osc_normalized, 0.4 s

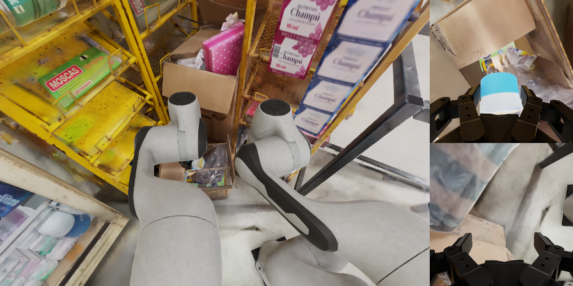R 325 -222 314, -1 -1 -100, -100 -2 1, 85. L 434 -17 302, -3 2 -100, 68 -73 -3, 55. Camera 93 16 952, 50 -18 -84, -34 -94 0

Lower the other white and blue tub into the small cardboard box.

[0.000, 0.000, 0.000, 0.000, 0.000, 0.000, -1.00, 0.077, -0.077, -0.166, 0.022, 0.076, 0.003, 0.64]
